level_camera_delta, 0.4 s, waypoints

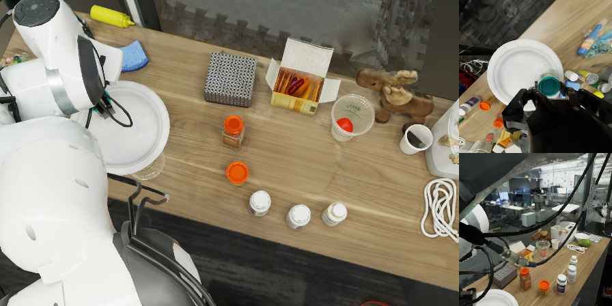R -278 926 401, 0 100 0, -58 0 82, 51. Camera 1082, 0 96 30, 100 0 0

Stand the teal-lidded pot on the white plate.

R501498497499500500460
